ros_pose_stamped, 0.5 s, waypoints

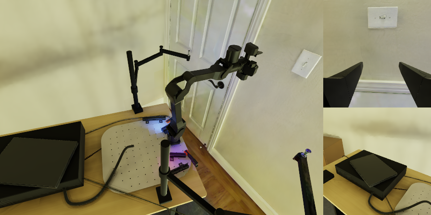R -456 -132 401, -98 -17 3, -3 0 -100, 68. Camera 188 555 870, -14 -68 -71, -98 21 0
pose: {position: {x: -0.4556, y: -0.1317, z: 0.4014}, orientation: {x: -0.445, y: -0.535, z: 0.549, w: 0.463}}
gripper: {position: 0.0680}

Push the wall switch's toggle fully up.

pose: {position: {x: -0.5744, y: -0.0575, z: 0.3902}, orientation: {x: -0.469, y: -0.425, z: 0.521, w: 0.573}}
gripper: {position: 0.0686}
